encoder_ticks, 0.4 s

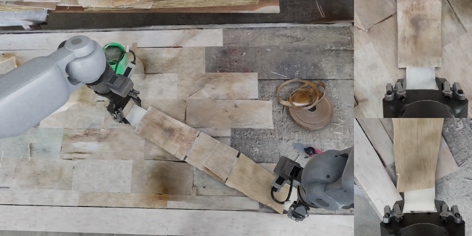R joints -111 -69 34 135 108 -20 7, 218 -255 15, -5 -9 -99, 88 -48 0, 65. L joints -20 -40 70 -86 -8 5 69, 470 204 8, -9 -18 -98, -88 48 -1, 63. Camera 157 -2 857, 33 8 -94, 3 -100 -8
788,1261,2433,3580,3275,1822,2130,65,1819,1595,2850,1064,1957,2110,2828,63

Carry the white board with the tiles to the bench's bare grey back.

843,1262,2423,3597,3270,1807,2096,48,1796,1605,2843,1049,1948,2117,2853,48
